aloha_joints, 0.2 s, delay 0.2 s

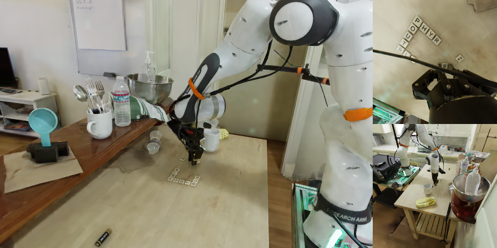R joints 27 24 -41 -133 31 148 95, 498 -147 18, 1 0 -100, 71 -70 1, 31. Camera 209 639 517, 36 -86 -37, -92 -40 4
[0.473, 0.412, -0.720, -2.316, 0.543, 2.586, 1.664, 0.35]

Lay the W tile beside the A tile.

[0.454, 0.431, -0.702, -2.303, 0.564, 2.588, 1.644, 0.35]
